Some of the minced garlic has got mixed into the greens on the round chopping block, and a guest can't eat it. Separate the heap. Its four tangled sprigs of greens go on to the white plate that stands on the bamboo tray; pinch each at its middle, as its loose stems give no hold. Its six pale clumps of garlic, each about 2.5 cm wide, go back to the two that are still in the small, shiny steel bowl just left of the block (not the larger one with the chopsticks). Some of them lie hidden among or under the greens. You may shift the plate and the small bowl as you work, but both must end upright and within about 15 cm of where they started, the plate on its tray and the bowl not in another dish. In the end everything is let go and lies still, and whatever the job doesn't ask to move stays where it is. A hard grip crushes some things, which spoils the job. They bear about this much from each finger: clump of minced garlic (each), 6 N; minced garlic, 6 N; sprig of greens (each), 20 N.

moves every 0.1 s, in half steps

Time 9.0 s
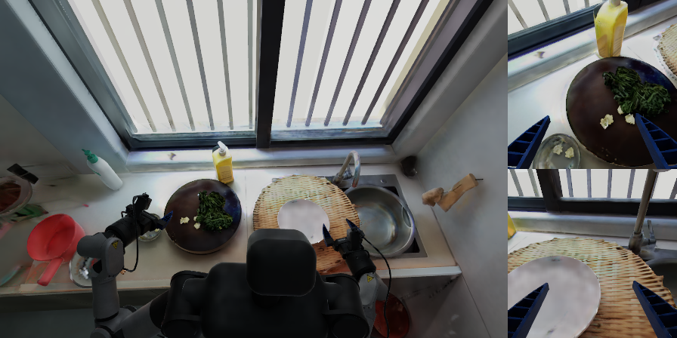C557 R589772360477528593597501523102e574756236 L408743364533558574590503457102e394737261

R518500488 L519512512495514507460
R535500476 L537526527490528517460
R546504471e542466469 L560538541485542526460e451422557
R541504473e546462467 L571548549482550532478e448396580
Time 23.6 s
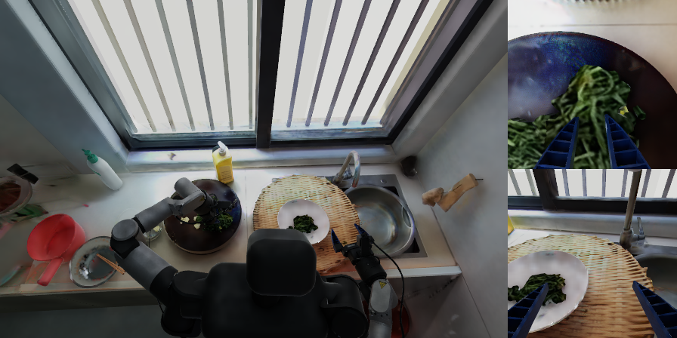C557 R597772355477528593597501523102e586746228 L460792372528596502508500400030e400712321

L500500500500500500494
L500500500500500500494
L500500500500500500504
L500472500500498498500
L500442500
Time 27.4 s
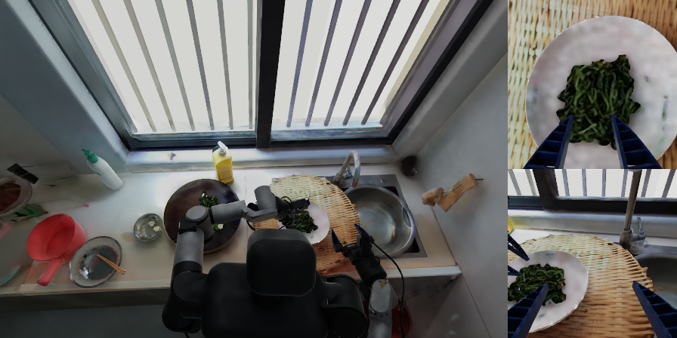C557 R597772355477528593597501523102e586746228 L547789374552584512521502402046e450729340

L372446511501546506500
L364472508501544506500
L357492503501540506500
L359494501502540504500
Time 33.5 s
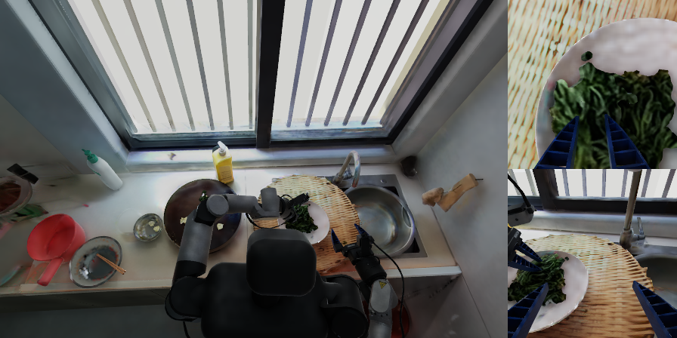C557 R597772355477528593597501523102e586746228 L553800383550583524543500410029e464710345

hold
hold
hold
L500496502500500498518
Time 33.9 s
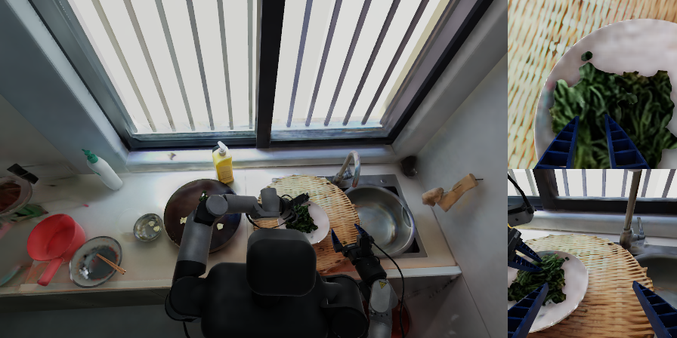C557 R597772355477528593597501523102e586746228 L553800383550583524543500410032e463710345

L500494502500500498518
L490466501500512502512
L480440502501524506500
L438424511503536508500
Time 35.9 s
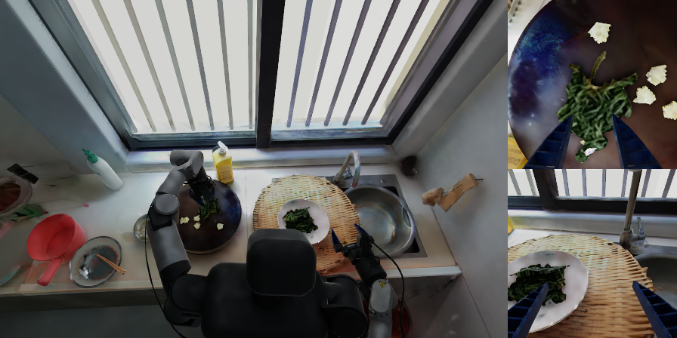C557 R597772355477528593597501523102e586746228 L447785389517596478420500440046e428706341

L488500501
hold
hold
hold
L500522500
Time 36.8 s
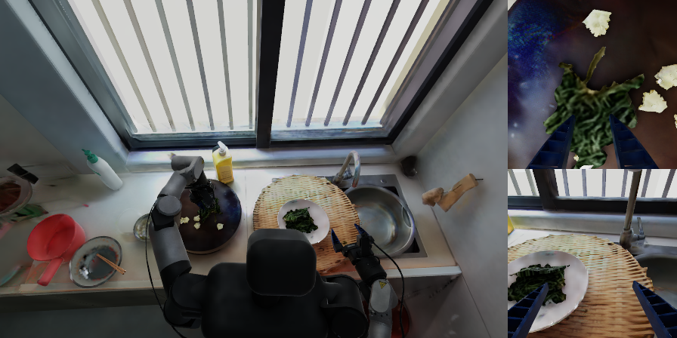C557 R597772355477528593597501523102e586746228 L447794389517596478420500440039e428710341

L502510496500500500489
L498502500500500500489
L498502500500500500489
L500502500500500500489
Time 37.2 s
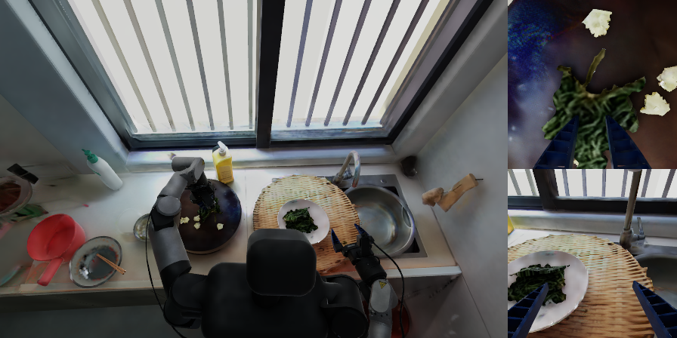C557 R597772355477528593597501523102e586746228 L447794388517596478420500440031e428710341

L500502498500500500489
L500502498500500500494
L500502500500500500494
L500500500500500500494
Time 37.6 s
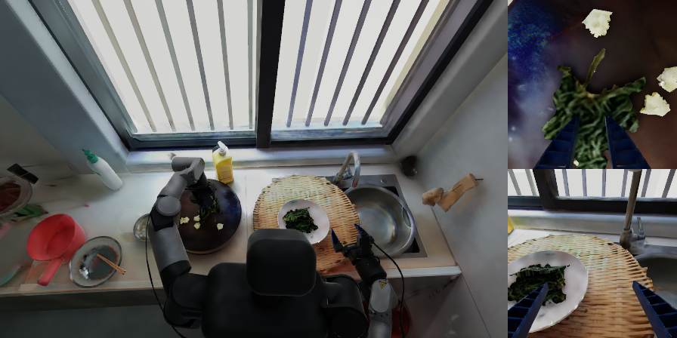C557 R597772355477528593597501523102e586746228 L447794388517596478420500440030e428710341

L500500500500500500504
L500472500500494498500
L500444500498490498500
L533430496499470492500
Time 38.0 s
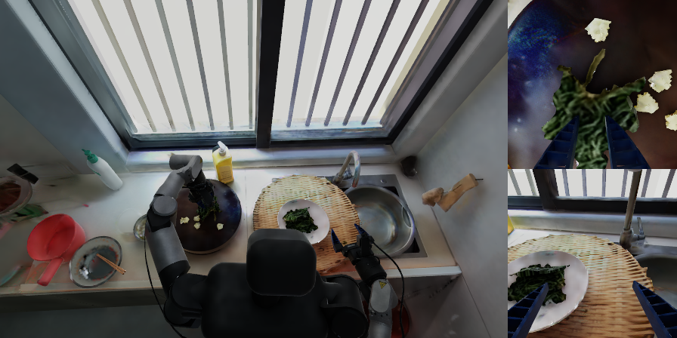C557 R597772355477528593597501523102e586746228 L448788388520596478426500433030e425707340

L568432488499450488500
L598458475501456488500
L616480469501464490500
L627494463499466490500e489478493
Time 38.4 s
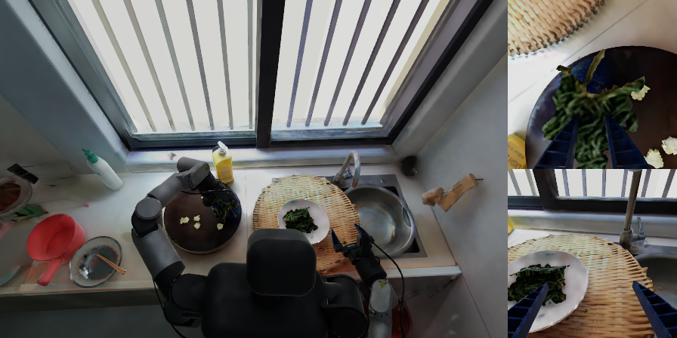C557 R597772355477528593597501523102e586746228 L469782383533593487453505412030e417701336

L625494466499462490500e496482498
L621498464499460490500
L623498464499460490500
L623498462499462490500
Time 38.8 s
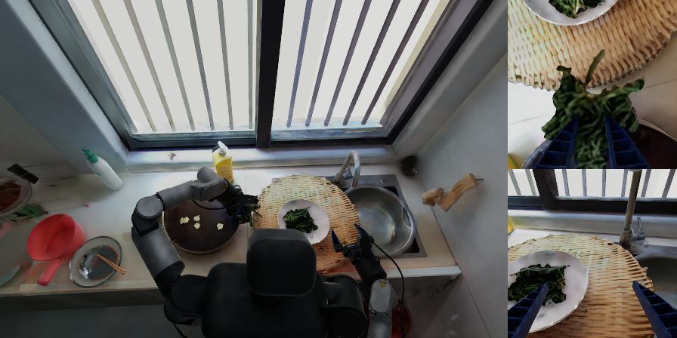C557 R597772355477528593597501523102e586746228 L494782377542591499484506401030e418698336

L625498462501462490500
L625500462501462492500
L621500462499464492500e561504527
L575498475501482494500e538514517
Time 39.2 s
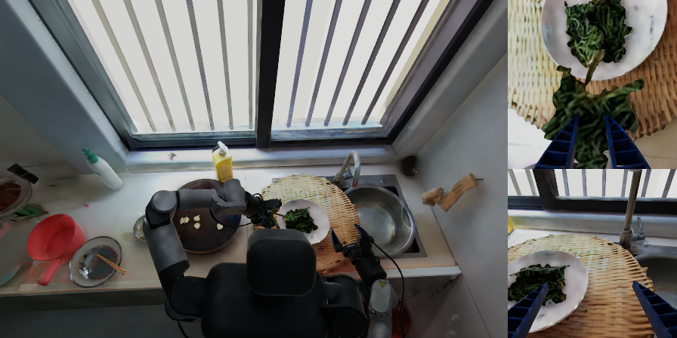C557 R597772355477528593597501523102e586746228 L516782371546588510512505401030e427696341

L575498475501480494500
L554498486500480496500
L584498470501480494500
L604502474499464492500
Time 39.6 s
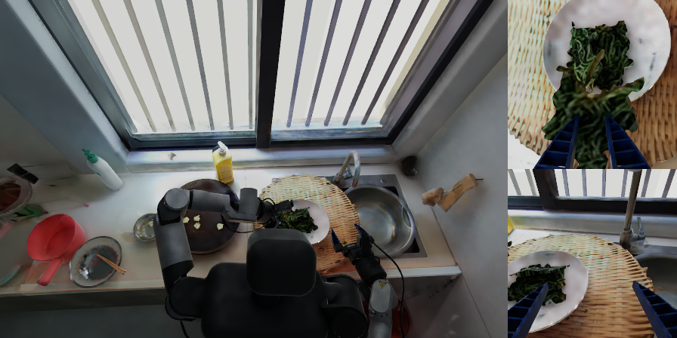C557 R597772355477528593597501523102e586746228 L532782367547586520533503406030e439699344

L632500457499466490500
L627508465501462492500e618568506
L624518470501460492500e622592490
L596554473497476492500
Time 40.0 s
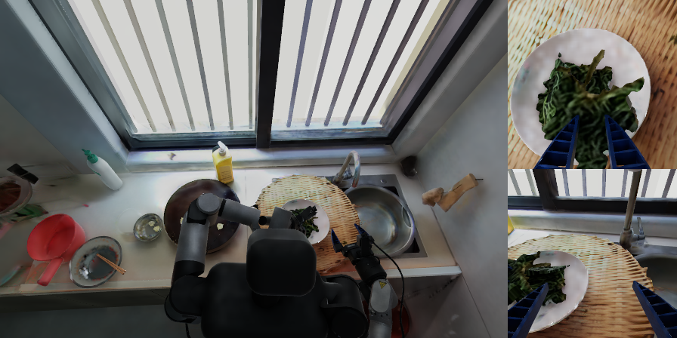C557 R597772355477528593597501523102e586746228 L557786360546583532557501418030e461712344

L562578485498490496500
L522574501e525584475
L510554497e503580476
L502528500
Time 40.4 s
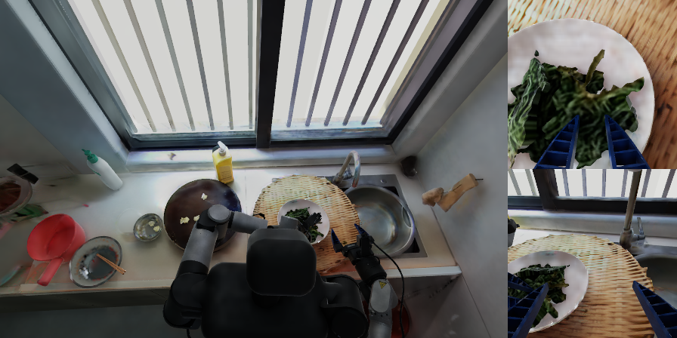C557 R597772355477528593597501523102e586746228 L563798359545583533559500419030e468726340

L502508498
L502496502
hold
hold
L500496502500500500514
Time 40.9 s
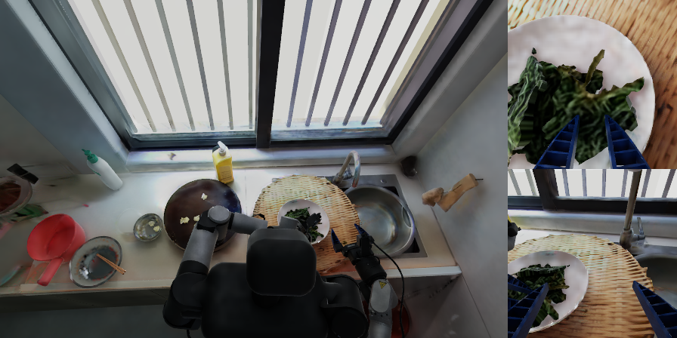C557 R597772355477528593597501523102e586746228 L563799359545583533560500420032e468727340

L500494502500500500508
L488470501498500504500
L478446501495500509500e487490507
L443432509490500513500e462480514
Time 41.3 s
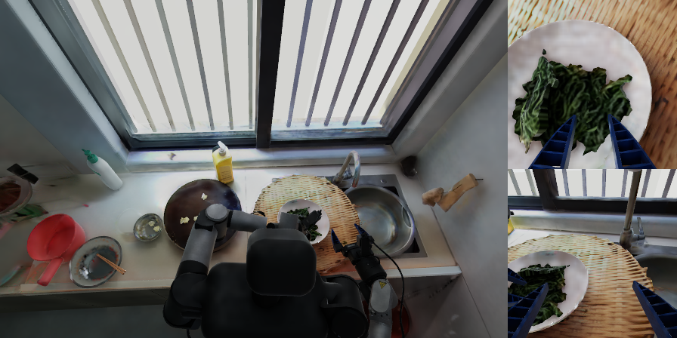C557 R597772355477528593597501523102e586746228 L559792359541586530559500419038e465724341

L409436503484500514500
L380460514488498517500
L374482511490500515500
L368500509490500517500
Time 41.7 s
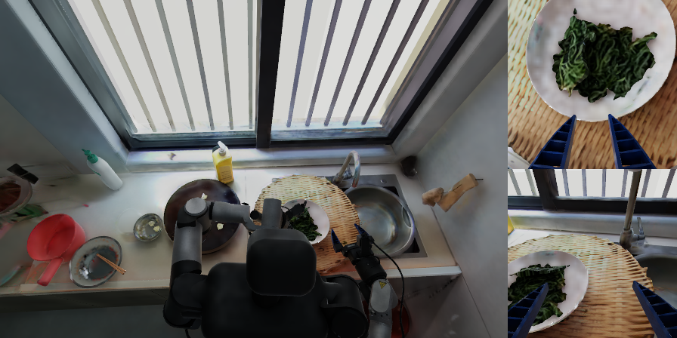C557 R597772355477528593597501523102e586746228 L535785360530593522559500419038e449718344

L368502509488498515500e407460499
L368502507488498515500e408454493
L364502512490500517500
L366502508488500517500
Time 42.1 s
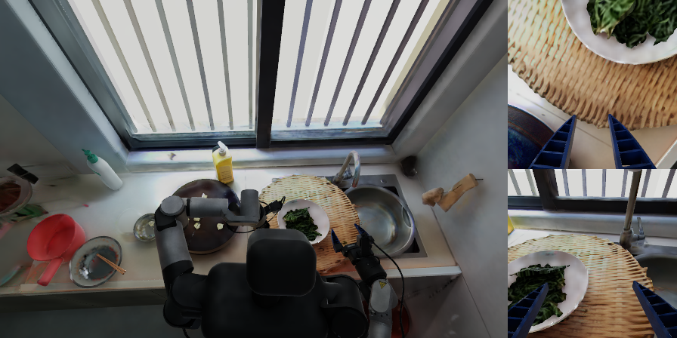C557 R597772355477528593597501523102e586746228 L511785362521597515558500419038e433711343

L364504508488498517500
L366504506488498515500
L367504504488498515500e433460468
L368506507488498517500e441458467
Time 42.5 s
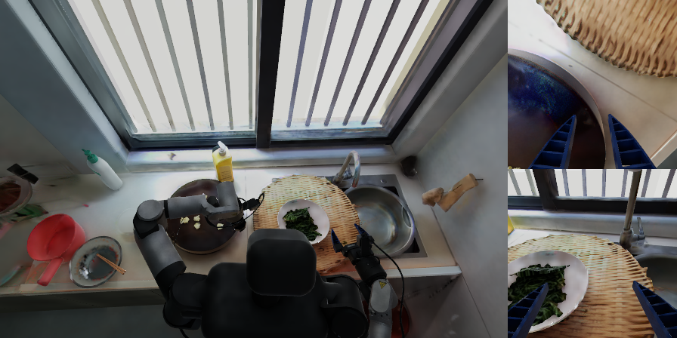C557 R597772355477528593597501523102e586746228 L481786363509599505558499419038e417705336

L370508509490498517500
L399510506492496513500
L423510501493496509500
L462506500496498504500
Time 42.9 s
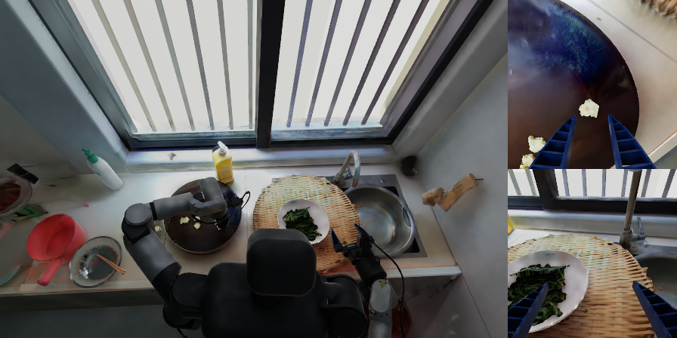C557 R597772355477528593597501523102e586746228 L463788364501600501559500419038e410702331

L484502500e498488498
Le502488502
hold
hold
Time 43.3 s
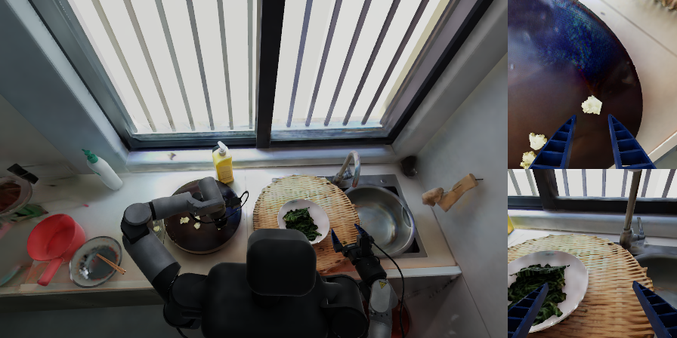C557 R597772355477528593597501523102e586746228 L462788364501600500559500419038e409700331

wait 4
L502520500
L504540502
L502544498500502502495
L500538498500500502495
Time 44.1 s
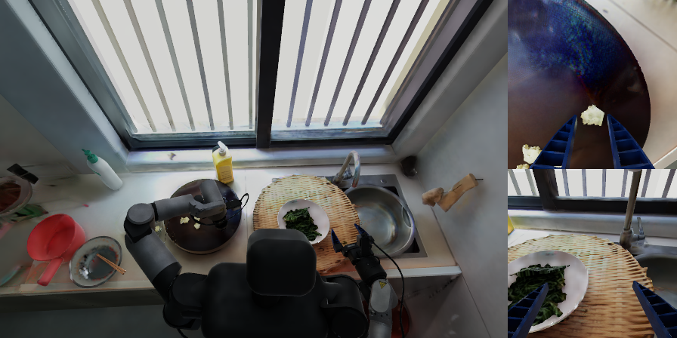C557 R597772355477528593597501523102e586746228 L462794365500600501559500420035e410703332

L502522498500500500495
L502508498498500500495e505494505
L502500500500500500495e505490505
L500500502500502500495
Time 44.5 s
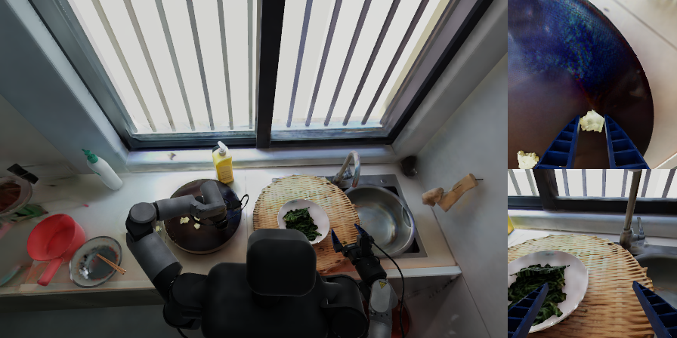C557 R597772355477528593597501523102e586746228 L462796364500600500560500420029e411703332

L500500500500502500495
L500500500500500500495
L500500500500500500495
L500500500500500500495
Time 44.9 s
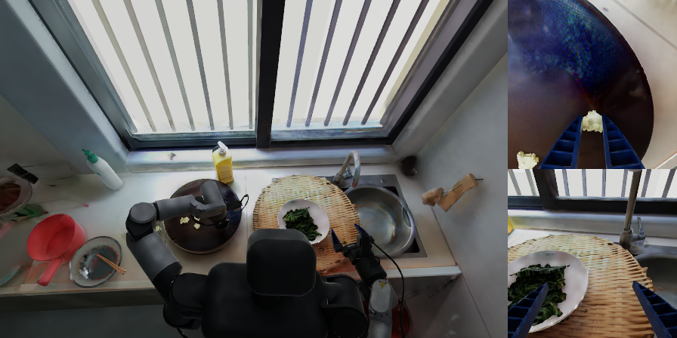C557 R597772355477528593597501523102e586746228 L462796364500600500559500420023e411703332

L500500500500500500495
L500500500500500500495
L500500500500500500495
L490474501500500500508
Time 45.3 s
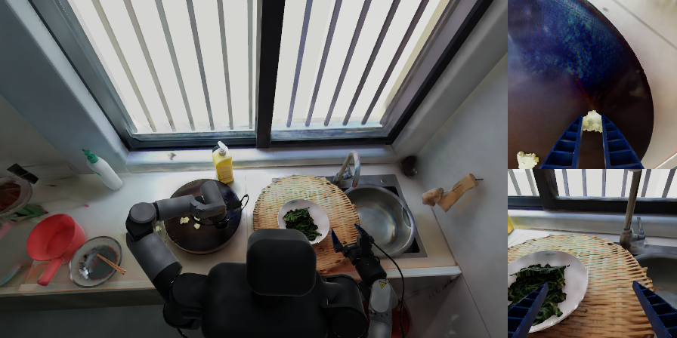C557 R597772355477528593597501523102e586746228 L462795364500600500559499420021e410702331

L478446499
L434446500
L394460498
L368482496
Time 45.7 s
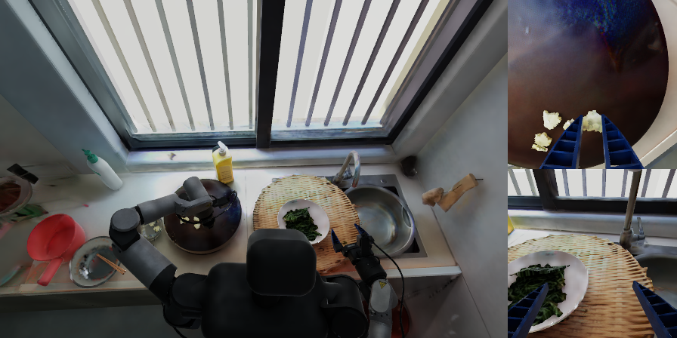C557 R597772355477528593597501523102e586746228 L446786364500600500558500419021e402696322

L368496494
L364502494502496502500
L362504492
L362504492
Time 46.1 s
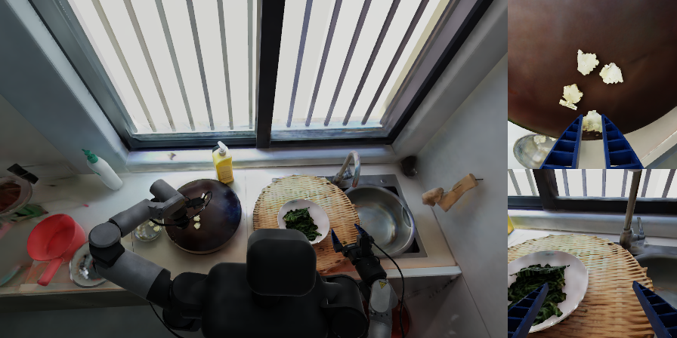C557 R597772355477528593597501523102e586746228 L419786363500600501558501418021e392692309

L362504492
L364502492
L362502492
L364512492
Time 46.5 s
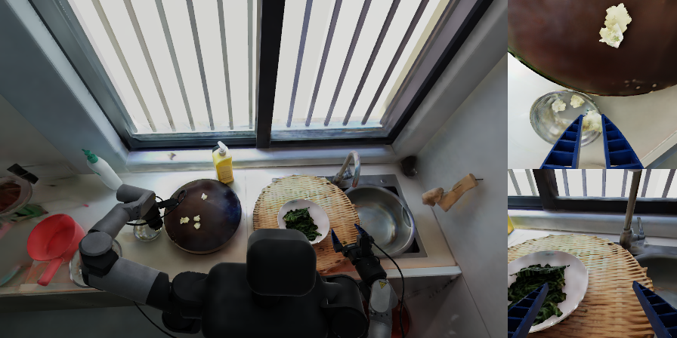C557 R597772355477528593597501523102e586746228 L391787362500600501558501418021e389691302

L364520492
L406558491
L448592494e500562518
L485588492e502558516
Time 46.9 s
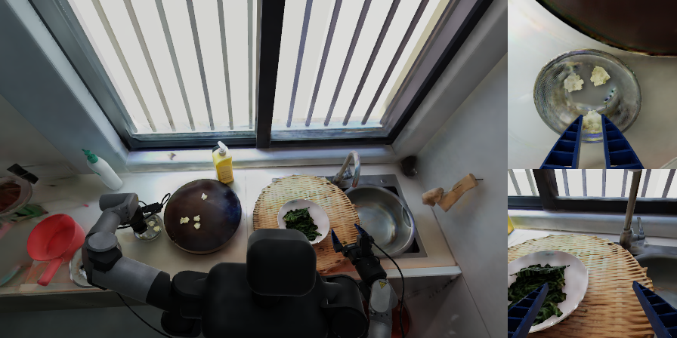C557 R597772355477528593597501523102e586746228 L374799361499600501559501419021e389698304

L495564495
L500530500
L500512496
hold
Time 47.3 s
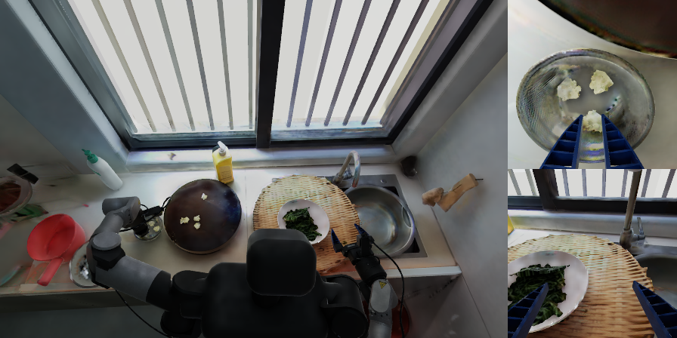C557 R597772355477528593597501523102e586746228 L374804361499600501559501420021e390702306

hold
hold
L500500500500500500517
L500498500500500500517
L508468501500498500510
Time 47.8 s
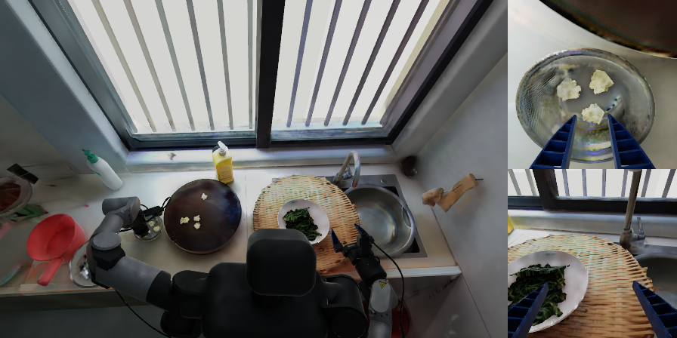C557 R597772355477528593597501523102e586746228 L374804361500600501560501420037e390701305

L518438504500496500500
L550416516502492500500
L586410522502488500500
L615438530502492498500
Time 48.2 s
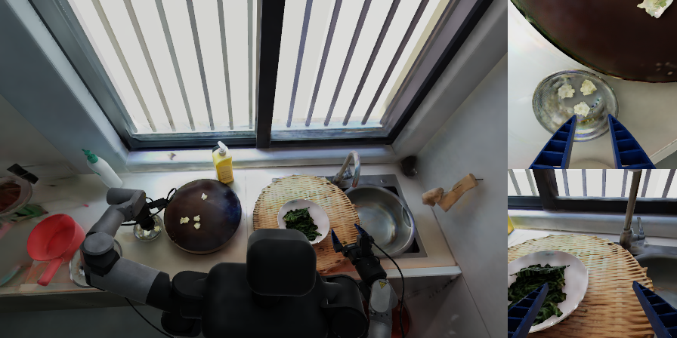C557 R597772355477528593597501523102e586746228 L384790362499600500566500425037e389694303

L629470533502494500500
L639490531500494500500
L643494533500494498500
L637500532500494498500e529534558
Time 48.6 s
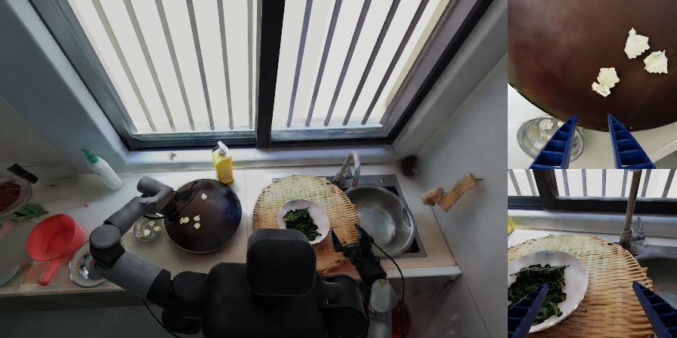C557 R597772355477528593597501523102e586746228 L414787369500600500572500431037e393696311

L635504532500494498500e537538563
L608506523
L580504518500498500500
L539500511
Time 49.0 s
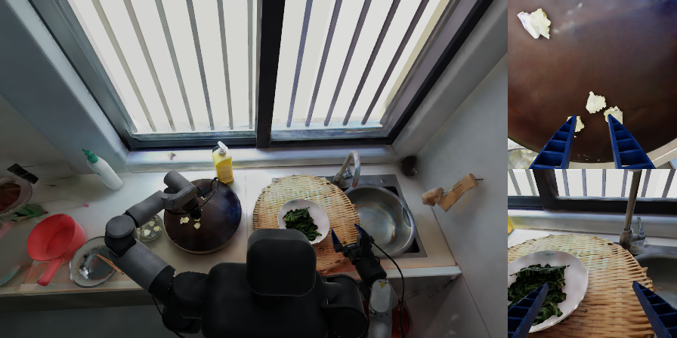C557 R597772355477528593597501523102e586746228 L433788373501600500575499434037e399701321

L512500503
L496498500
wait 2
L498518500
L500538498
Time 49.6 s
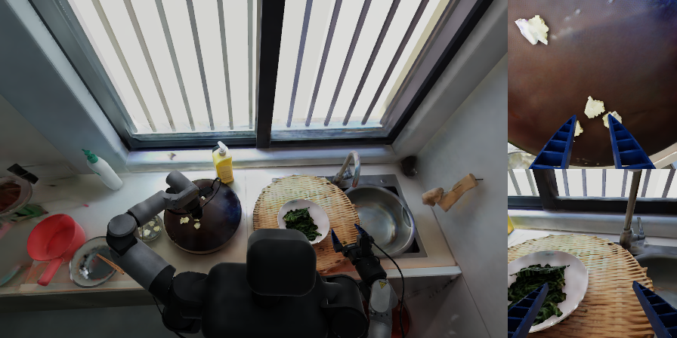C557 R597772355477528593597501523102e586746228 L434790374500600500575500434037e400702322

L502544496500500500495
L500536498500500500495
L500520500500500500495
L502508498500500500495
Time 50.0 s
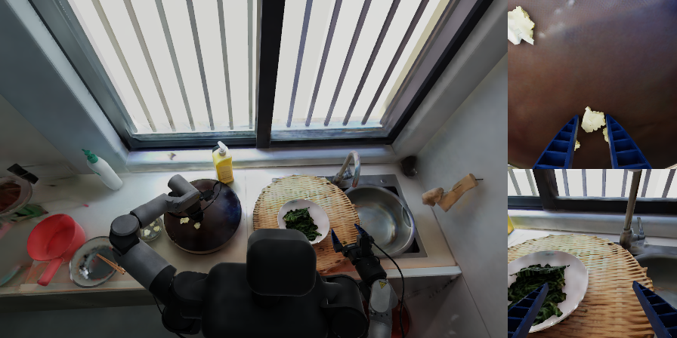C557 R597772355477528593597501523102e586746228 L434796373500600500575500434031e400705322

L502502500500500500495
L502502500500500500495
L502502500500502498495
L502500500500502498495
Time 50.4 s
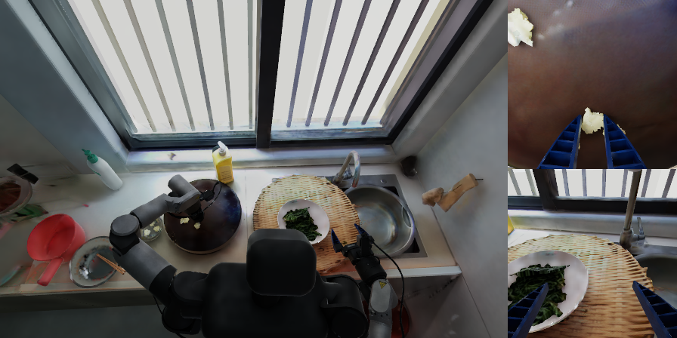C557 R597772355477528593597501523102e586746228 L434796373500600500574500433024e400705322

L500500500500500500495
L500498500500498500495
L500498500500500500495
L500500500500500500495
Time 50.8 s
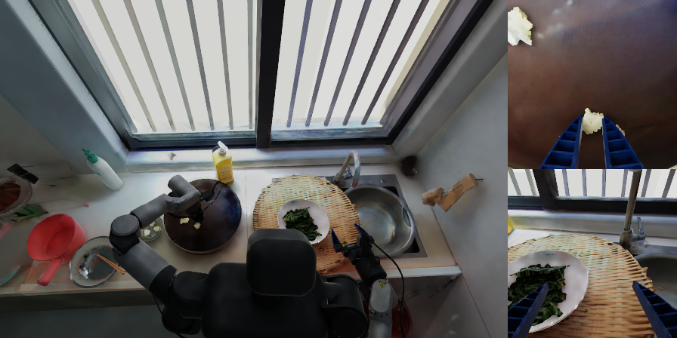C557 R597772355477528593597501523102e586746228 L434796373500600500575500434022e400705322

L500500500500500500495
L492474499500500500508
L482450498
L441448491
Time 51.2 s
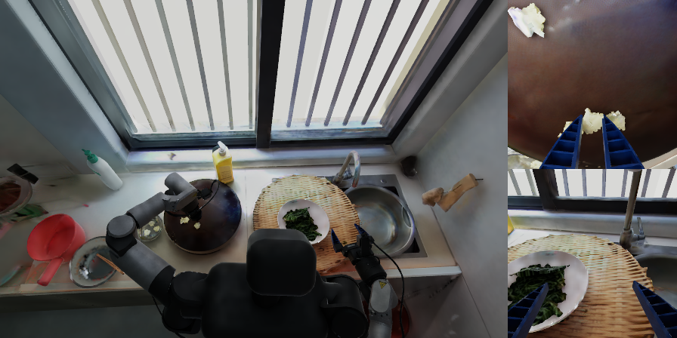C557 R597772355477528593597501523102e586746228 L431790373500600500574500433022e398702319

L406462481
L378482474
L378496474
L375504471
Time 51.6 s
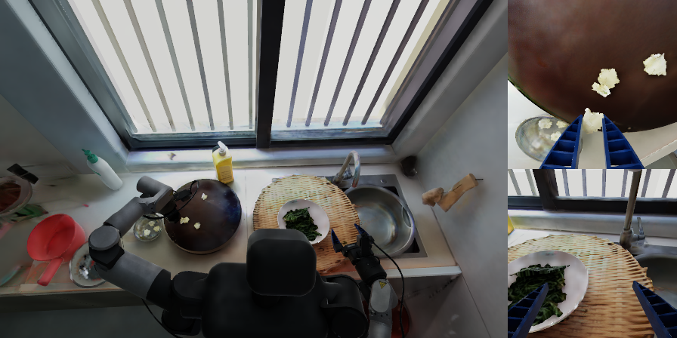C557 R597772355477528593597501523102e586746228 L408786368500600501574500432022e392696309

L375504471
L375514471
L377524471
L416558478
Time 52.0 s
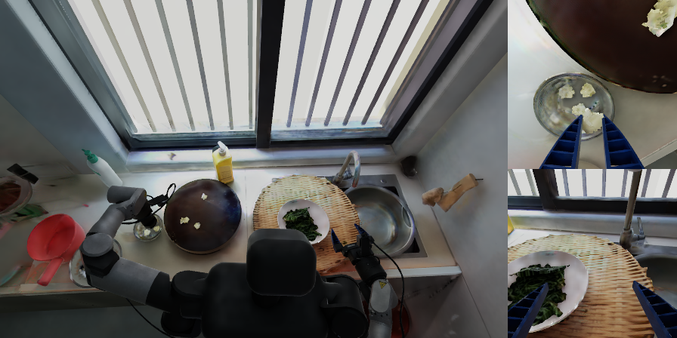C557 R597772355477528593597501523102e586746228 L383790363500600501574501433022e389695303

L455586487
L491582491
L497558492
L498530496
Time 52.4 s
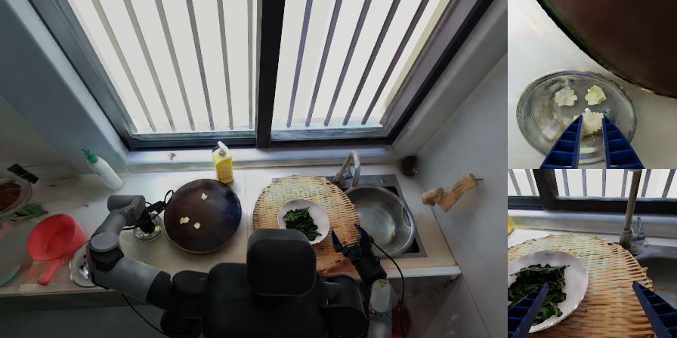C557 R597772355477528593597501523102e586746228 L380803362500600501575500434022e389701305

L498512496
hold
hold
hold
hold
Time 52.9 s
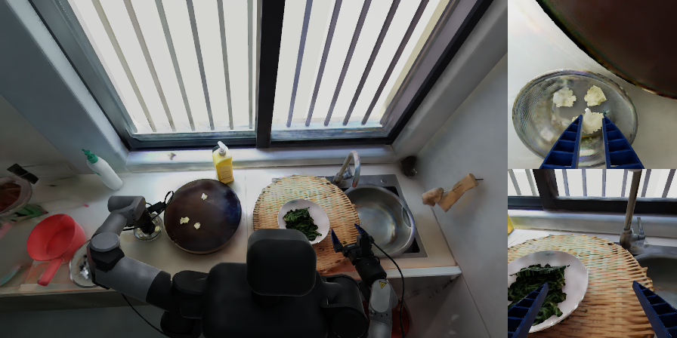C557 R597772355477528593597501523102e586746228 L380803362500600500575500434022e389702305

L500500498500500500516
L500498500500500500516
L508472499500500500510
L514446500
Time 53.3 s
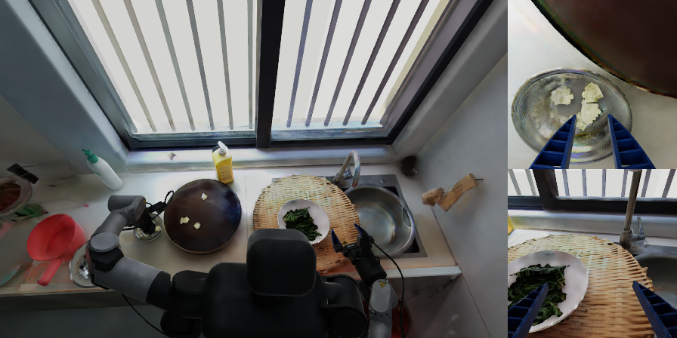C557 R597772355477528593597501523102e586746228 L381802361500600500575500434037e389701305

L546424505
L575416509
L607440513
L619466512
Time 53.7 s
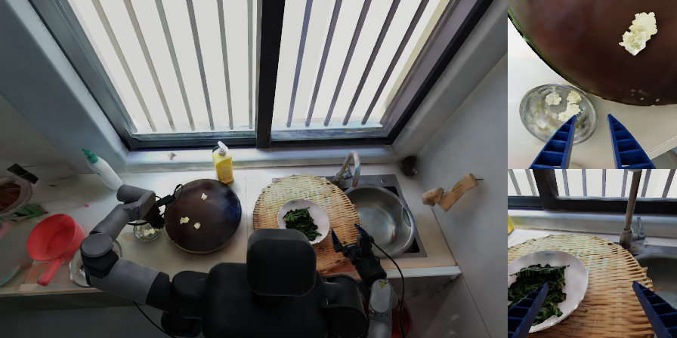C557 R597772355477528593597501523102e586746228 L397788362500600500576500435037e389694303

L630488507
L632496509
L628502507
L626504509
